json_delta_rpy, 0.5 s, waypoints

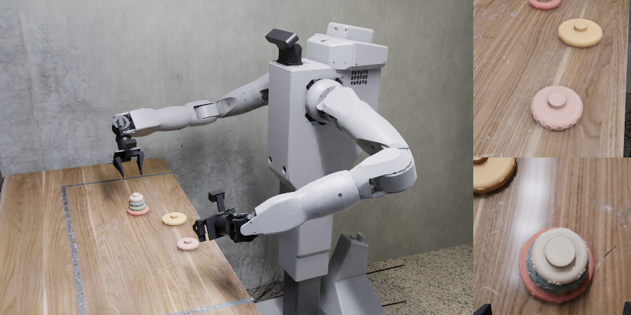R 655 -224 143, -4 67 -75, 100 5 -1, 68. L 537 318 157, 20 -92 -34, -98 -21 0, 89. Base. Camera 1016 1689 903, -36 -87 -34, -92 39 0

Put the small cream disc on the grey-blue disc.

{"right": {"position": {"x": 1.4, "y": -2.0, "z": 2.5}, "rotation": {"roll": -0.1, "pitch": -0.2, "yaw": -0.1}, "grip": 0.77}, "left": {"position": {"x": 0.0, "y": -0.3, "z": 0.0}, "rotation": {"roll": -0.1, "pitch": -0.1, "yaw": -0.1}, "grip": 1.00}, "base": {"forward": 0.0, "left": 0.1, "turn_left": 0.0}}
